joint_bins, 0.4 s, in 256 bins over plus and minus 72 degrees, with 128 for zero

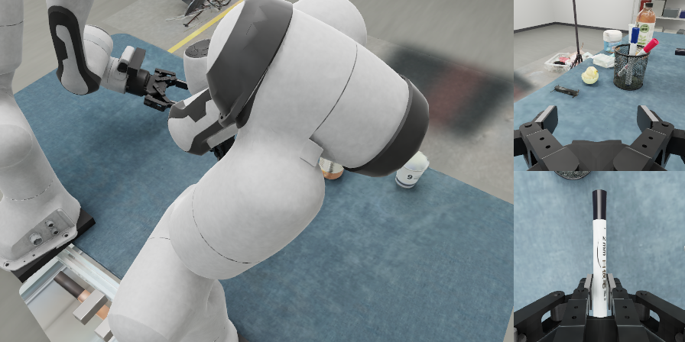R joints -73 30 100 -156 -56 140 33, 329 -36 125, 8 -2 -100, -7 -100 1, 14. L joints -15 24 38 -147 -101 99 118, 462 233 106, 52 -78 -34, -83 -56 0, 85. Camera -171 -520 889, 52 40 -75, 61 -79 0

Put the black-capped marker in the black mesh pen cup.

141 133 119 163 156 98 124 0 128 128 128 128 128 128 128 255
